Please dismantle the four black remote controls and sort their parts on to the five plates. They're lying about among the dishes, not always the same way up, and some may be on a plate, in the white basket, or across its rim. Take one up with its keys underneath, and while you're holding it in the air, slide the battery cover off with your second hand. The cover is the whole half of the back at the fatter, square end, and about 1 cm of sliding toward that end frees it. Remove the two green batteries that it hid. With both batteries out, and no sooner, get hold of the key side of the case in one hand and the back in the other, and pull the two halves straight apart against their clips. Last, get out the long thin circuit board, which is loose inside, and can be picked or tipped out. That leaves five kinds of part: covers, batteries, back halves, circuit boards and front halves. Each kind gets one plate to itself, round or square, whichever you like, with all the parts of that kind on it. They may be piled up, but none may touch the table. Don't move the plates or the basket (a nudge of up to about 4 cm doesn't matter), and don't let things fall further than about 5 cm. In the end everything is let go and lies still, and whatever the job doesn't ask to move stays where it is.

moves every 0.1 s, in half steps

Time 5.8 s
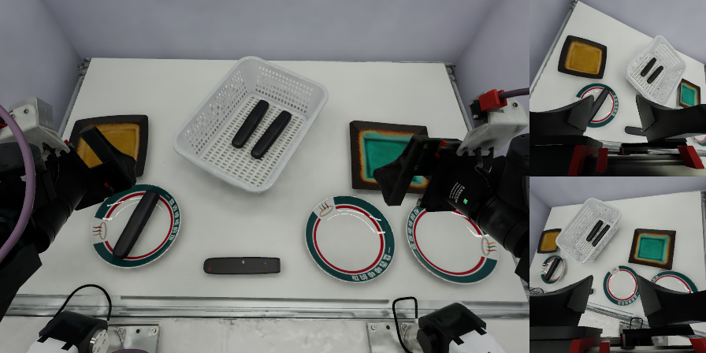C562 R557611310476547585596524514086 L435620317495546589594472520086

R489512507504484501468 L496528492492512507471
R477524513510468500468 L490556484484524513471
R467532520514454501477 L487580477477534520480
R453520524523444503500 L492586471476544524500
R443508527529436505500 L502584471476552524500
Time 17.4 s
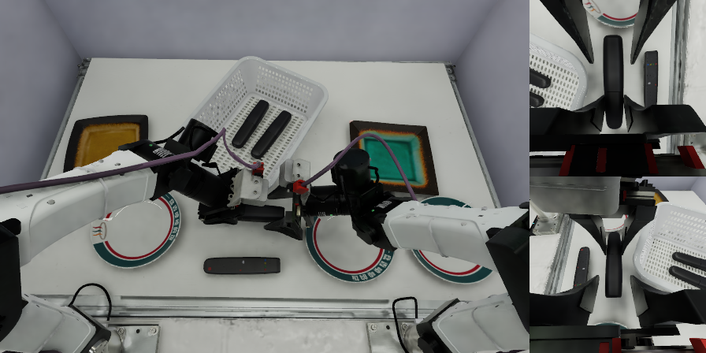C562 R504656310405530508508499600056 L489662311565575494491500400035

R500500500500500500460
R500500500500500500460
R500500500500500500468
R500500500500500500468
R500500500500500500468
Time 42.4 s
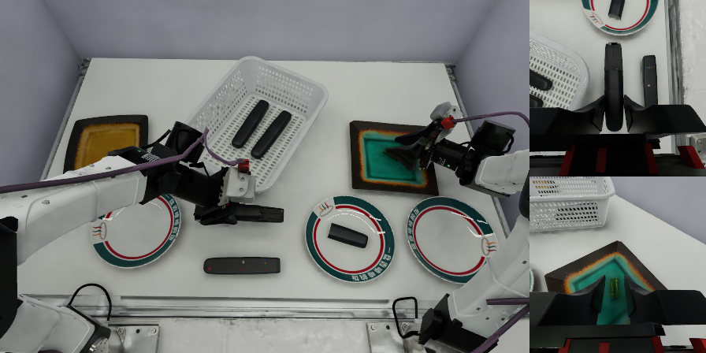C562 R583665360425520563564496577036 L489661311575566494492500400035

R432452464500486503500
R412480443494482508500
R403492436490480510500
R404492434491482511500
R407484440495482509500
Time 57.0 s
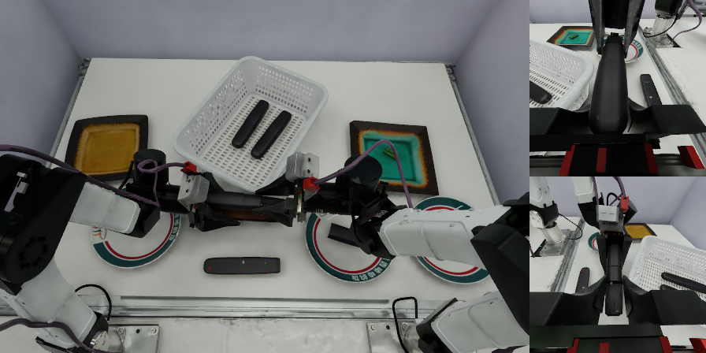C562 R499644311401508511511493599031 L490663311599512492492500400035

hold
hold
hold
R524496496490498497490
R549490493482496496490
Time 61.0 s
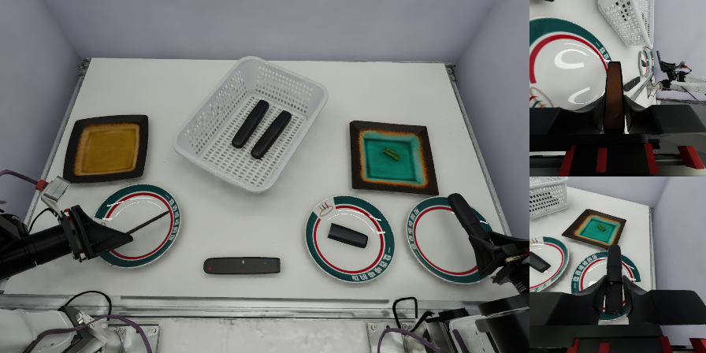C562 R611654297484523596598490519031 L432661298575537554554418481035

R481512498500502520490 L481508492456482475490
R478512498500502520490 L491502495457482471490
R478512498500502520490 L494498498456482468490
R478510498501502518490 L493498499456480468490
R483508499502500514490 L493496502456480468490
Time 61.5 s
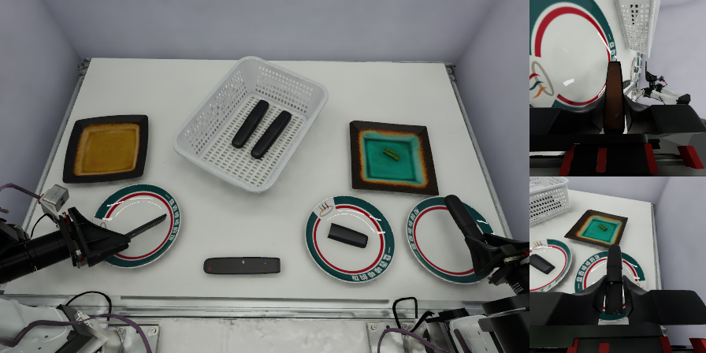C562 R609656297483523596598497518031 L431664297576537554538408508035

R489502501502500507490 L493498502458480467490
R494496501 L492498504458480467490
R496494502 L491498505458480467490
R500492503 L491496508458480469490
R500494503 L491490511457478474490
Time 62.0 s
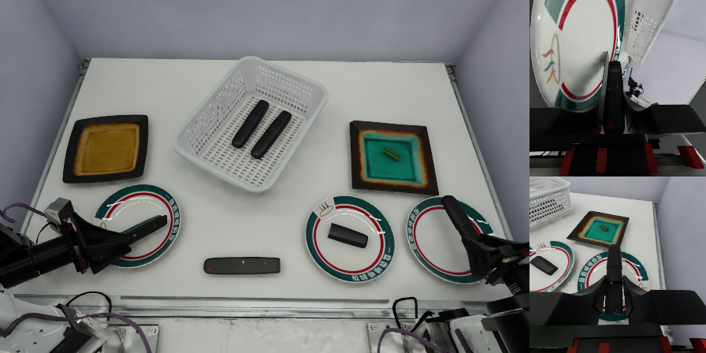C562 R608656297483522596598499518031 L431665297577535554516408536035

R500496500 L493486512456478475490
L494482513452476477490
L499480512449476480490
L500478510447476484490
L502480507447476484490
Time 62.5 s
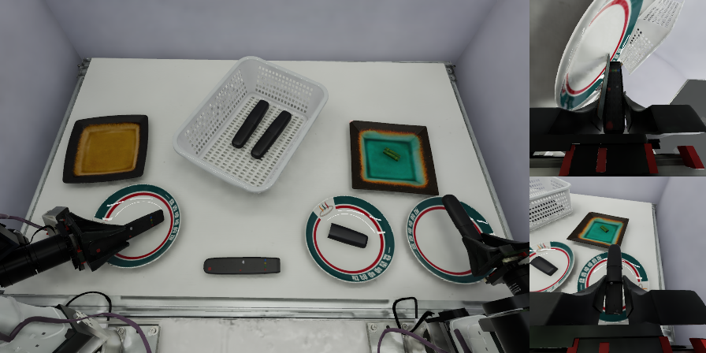C562 R608656297483522596598499518031 L430662300573540556498420559035

L505482507444476481490
L508484506442476480490
L508488503456482485490
L506492499471490492490
L505498497482494496490
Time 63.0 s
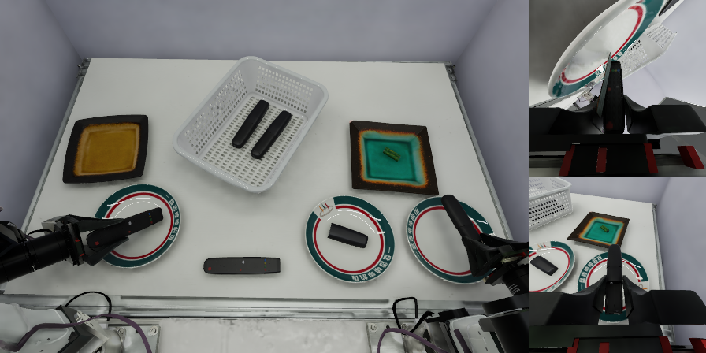C562 R608656297483522596598498518031 L430660301570546555483437575035

L507500495488498499490
L507498495493500499490
L504498495
L504496495
L504498495
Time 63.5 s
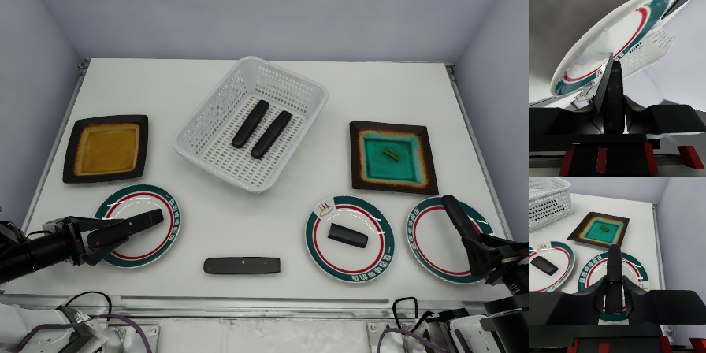C562 R608656297483522596598499518031 L430660301569548554482439577035

L505496497
L502498497
hold
hold
hold
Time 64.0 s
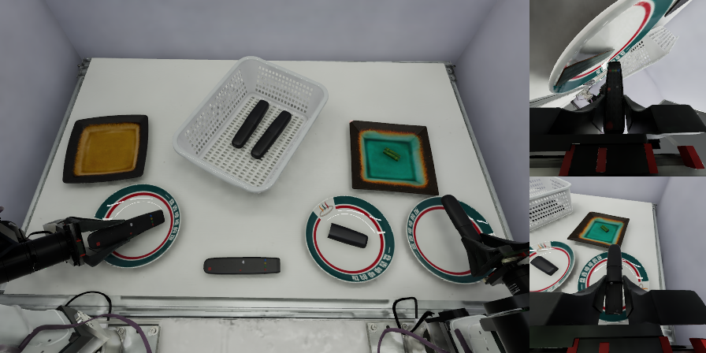C562 R608656297483522596598499518031 L431660300570548553482440578035

hold
hold
R472502501 L505488494502500504490
R443506501502500501490 L513476487502500507490
R413510500504498501490 L519466482503500510490
R426512500 L518472484501500508490
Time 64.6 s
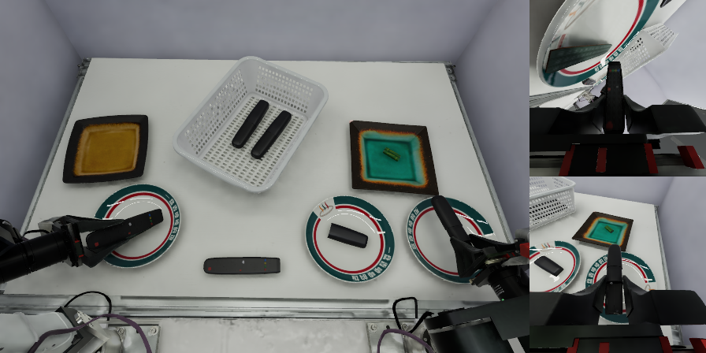C562 R600656296484521596598494518031 L432656299567550554486436576035

R486520502505500509490 L508478499500500513490
R542526502506502512490 L497484513498498519490
R566536501507502513490 L490484525500498526490
R567534502509500495490 L476478540505496539490
R553532504513498477490 L464476556508494547490
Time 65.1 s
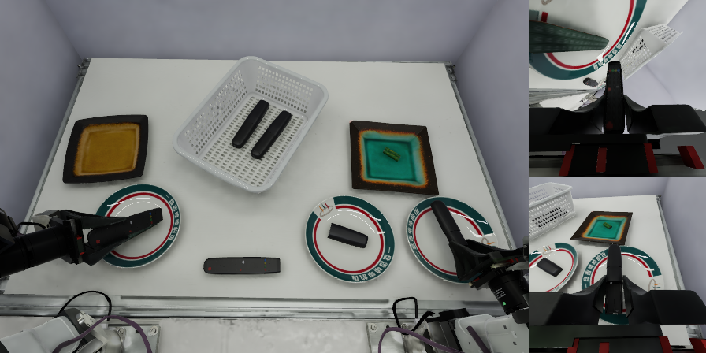C562 R606663296483518597598509516031 L433652300561558553495435576035

R525532504511496476490 L455476567512492556490
R512536504508498481490 L450476573513490558490
R512522504506498482490 L447480573514488560490
R508510503505498484490 L444480578516488561490
R498504503503500492514 L441480578519488563490
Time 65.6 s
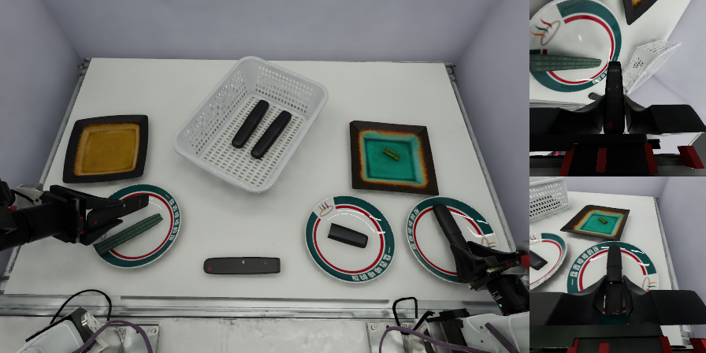C562 R609668296483517597599501517031 L429650308541572556516434574035

R494500501504500495512 L440478583520488565490
R493500502502500497510 L438476586522488566490
R490498500 L435474589524488567490
R490482500 L434474590525488568490
R492464501 L433474592528486568490
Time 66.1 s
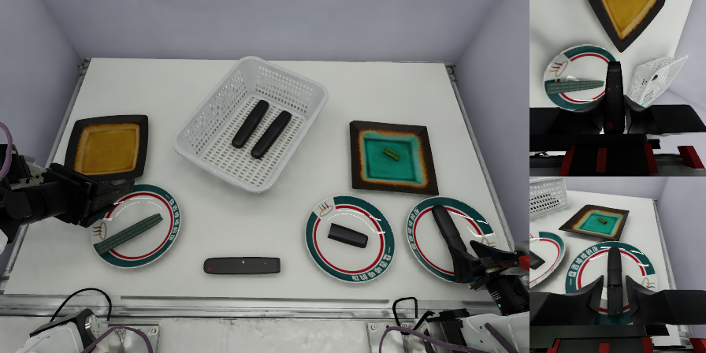C562 R609668297484517597599498517043 L424651317515580559539441571035

R492448501 L431476594528486568490
R493442499 L430474595528486568490
R493458499500500510500 L430476598530488569490
R497474500500498510500 L432474596531490570490
R497488500499500507500 L432474599534490570490
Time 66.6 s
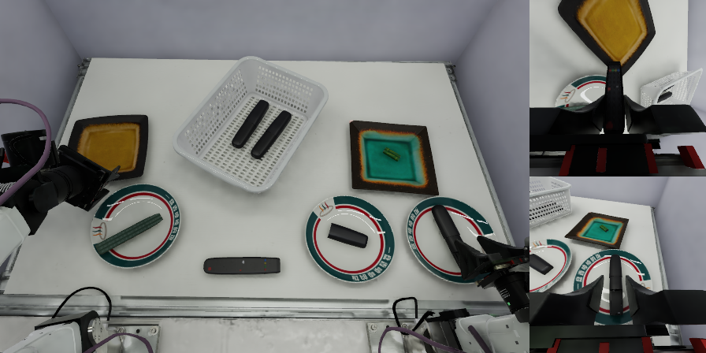C562 R608661297483516597598498517043 L418654327488576563557453568035

R500492500 L434476596534490570490
R503494500 L435484592532490569490
R503496500 L439490584530490569490
R503496500 L439492584530490569490
R504496501 L442486584532490569490
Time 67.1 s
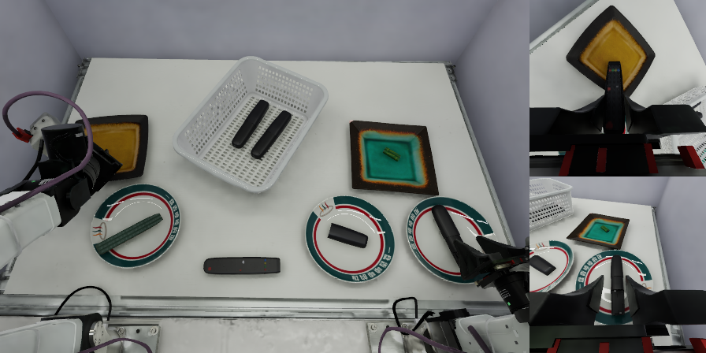C562 R607660297483516597598499517043 L411659338464563568571472564035

R504496501 L442484584535490568490
R504498501 L443482582535488568490
L445478579538488565490
L449476577539490564490
L455476567538490555490
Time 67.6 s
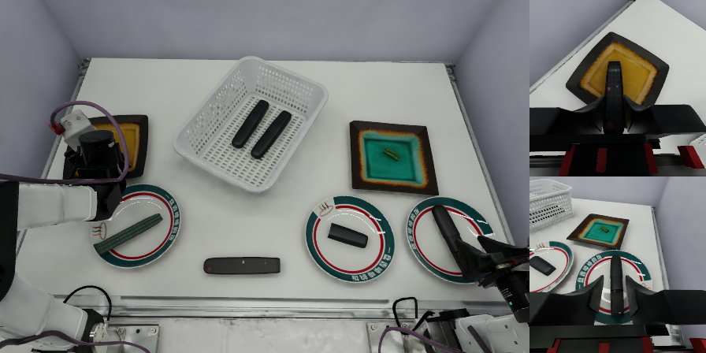C562 R608660297483516597599500517043 L405669349446544572579495562035

L462474554537490544490
L471468543536490536490
L478464534534492524490
L483466525530492516490
L488468519527492508490
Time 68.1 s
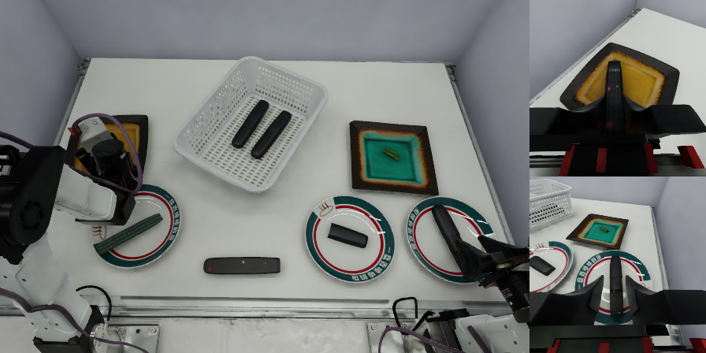C562 R608660297483516597599499517043 L402673354441530574579504561035

L489472514523492506490
L490480513522492505490
L491486511519492505490
L491490508518492504490
L491484508515494504490
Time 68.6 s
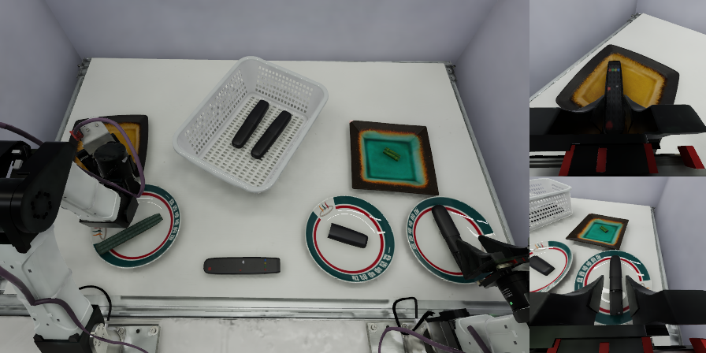C562 R608660297483516597599499517043 L401674355440527575578502562035

L492484507515494504490
L491482505512494504490
L491482505513494503490
L492482504512494501490
L492482504512494501490
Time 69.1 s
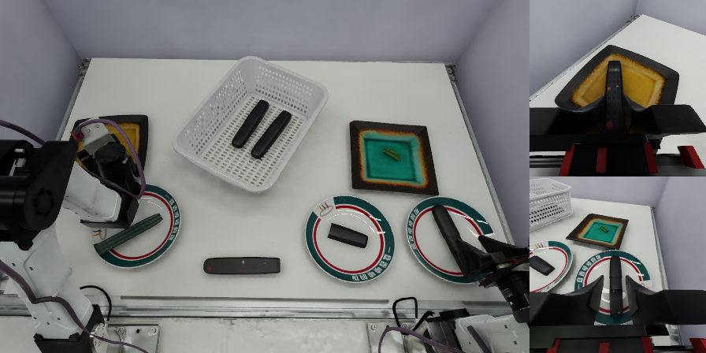C562 R608660297483516597599499517043 L401674355440526575578502562035

L492482504510494503490
L493482505510494503490
L496484505509496502490
L499486504507498501490
L501490506
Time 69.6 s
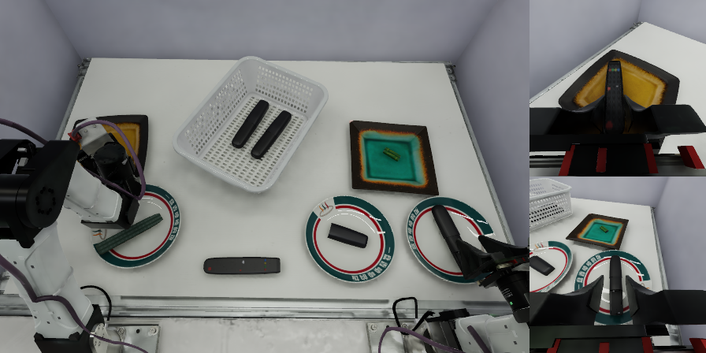C562 R608660297483516597599499517043 L400672355437522574576500565035

L502496504
L503498502
hold
hold
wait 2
R468502498493490492516 L502500501500502500514
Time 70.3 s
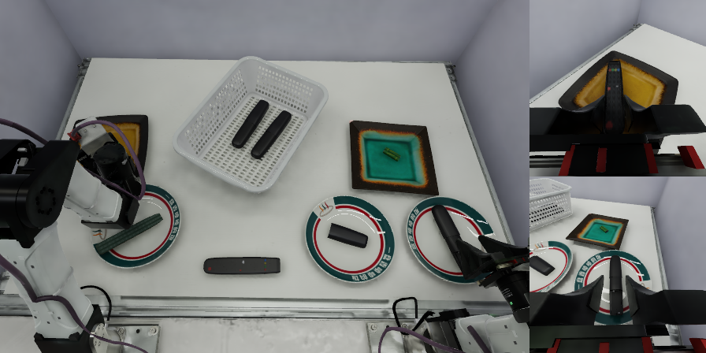C562 R608660297483516597599498517045 L400672355437521575576500565035

R438504495485482483516 L502500501500500500512
R434504494484482482512 L502500501500500500512
R412516489475478480500 L502484501
R403528484468478485500 L502468501
R412534482468482495500 L499466502
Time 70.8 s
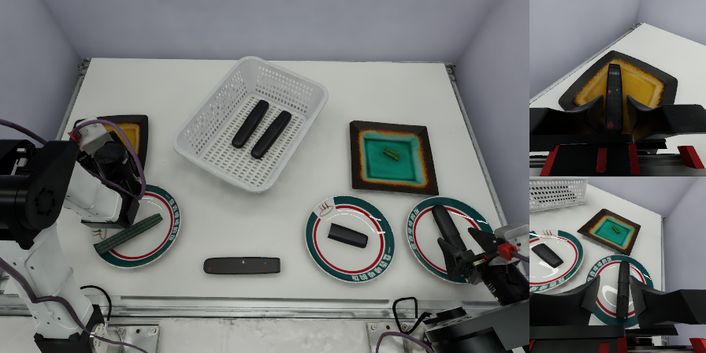C562 R597656298474524593592478532058 L400671355437522575577500564047

R415536479465486496500 L499452502
R415540476461488497500 L500450500
R422542477462492500500 L498462499
R423538475461492495500 L498474499
R431542474457500497500 L498488499
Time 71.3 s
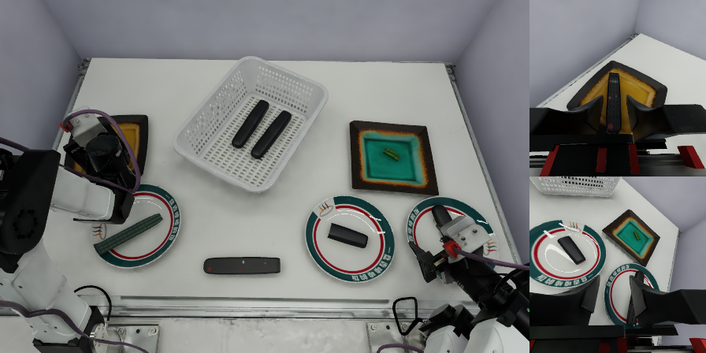C562 R580655297463537585580467550058 L400663355437520575577499564047

R433550472454502497500
R447546476458508492500 L498496499
R474546485457520489500 L499492502
R488540496462526483500 L499490502
R483526509473524473500 L499490502
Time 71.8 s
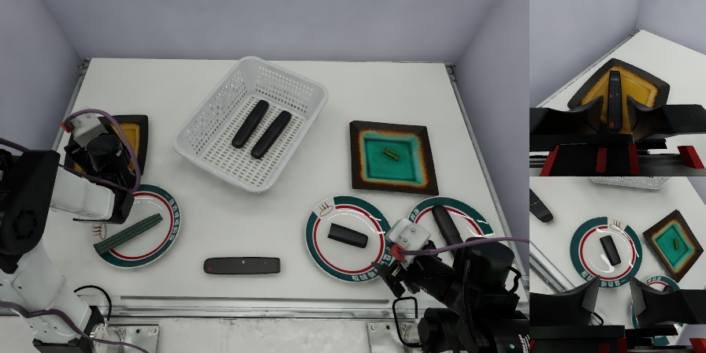C562 R561661289449558564565477572058 L400664355437522575577501564047

R475512521480522467500 L498488503
R464496530487518464500 L499492504
R455478544496518466500
R465470554507522478500
R449468554509516482500
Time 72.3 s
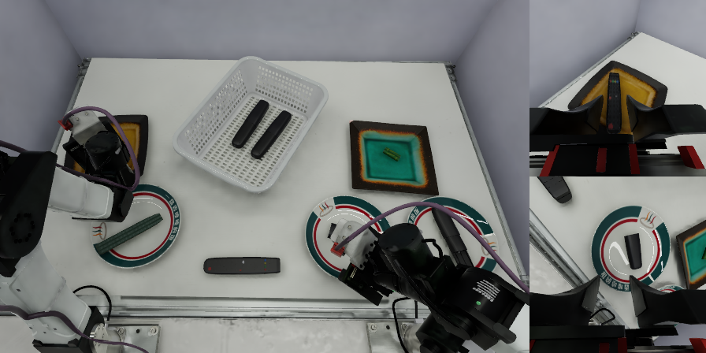C562 R550665285461581544552479583058 L400663356437521575577500564047

R437470547508508483500
R437470542508504486500
R424478535505496484500
R426486529502496481500
R434482529504496485500
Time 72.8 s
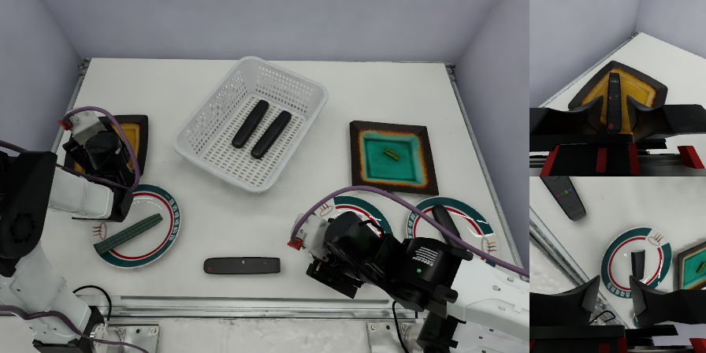C562 R537663287469588535542479588058 L400663356437521575577500564047

R427486524499492482500
R430492518497490478500
R439494516496490479500
R436498510493486477500
R438500507491484473500
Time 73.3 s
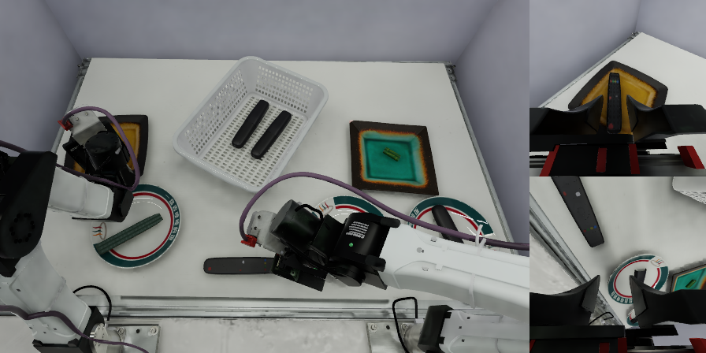C562 R523662288476594526531482593058 L400663356437521575576500564047

R445500505491486475500
R439504500488480473500
R442506495488478470500
R452504500489478471500
R451508497489478471500
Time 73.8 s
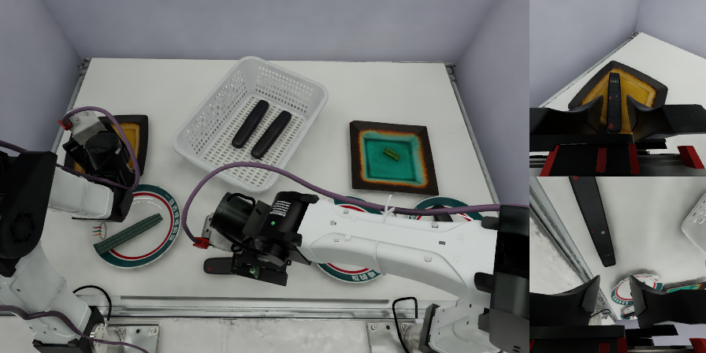C562 R507662288486598514518489598058 L400663356437521575576500564047

R465506496489478471500
R464504497491478473500
R471506498493480477500
R487514497495484478500
R496518499496486479500
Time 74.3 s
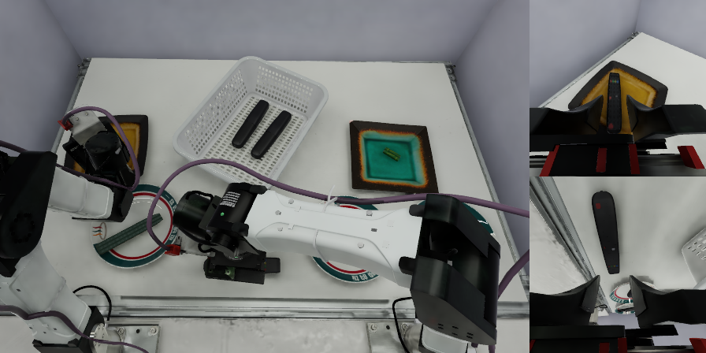C562 R498662287494600505508495600058 L400663356437521575576500564047

R496520502496488482500
R493520502500488484500
R492518504500490487500
R492516504501490488500
R491518505501490488500
